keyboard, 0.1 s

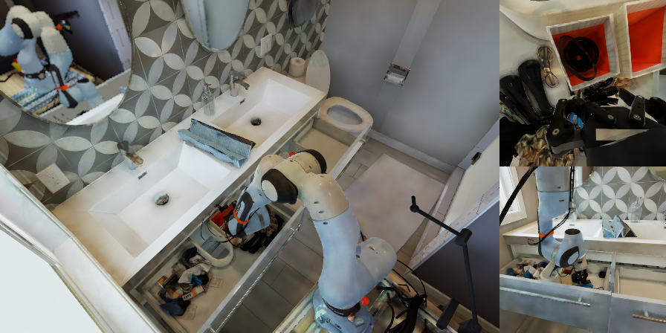R -62 1278 722, -21 96 17, -56 -26 79, 84. Camera 1043, 0 76 65, 100 0 0

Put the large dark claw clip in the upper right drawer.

> x4
